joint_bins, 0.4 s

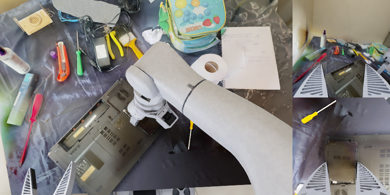R joints 34 4 -131 -53 -56 67 -6, 531 4 53, 1 3 -100, -73 69 1, 86. L joints 141 -16 -10 -168 -17 30 -11, 357 260 173, 94 0 -35, 11 -95 30, 118. Camera 378 29 781, 28 -5 -96, -3 -100 4

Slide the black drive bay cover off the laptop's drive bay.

133 126 128 124 142 131 140 186 128 128 128 128 128 128 128 251
